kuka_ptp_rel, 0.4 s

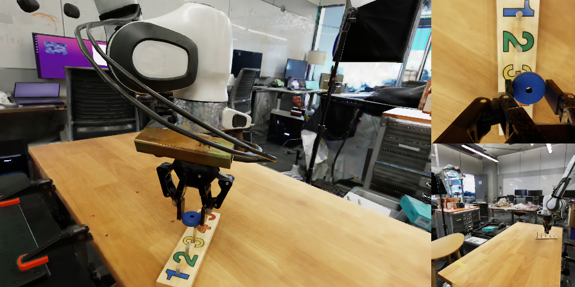R joints -43 11 14 -149 -10 159 -52, 382 -199 68, -3 0 -100, -53 85 1, 38. Camera 124 -507 340, 67 68 -31, 73 -68 8

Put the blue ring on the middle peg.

PTP_REL {A1 -0.06, A2 -0.01, A3 0.07, A4 -0.17, A5 -0.18, A6 0.29, A7 0.19}
GRIP(20.0)
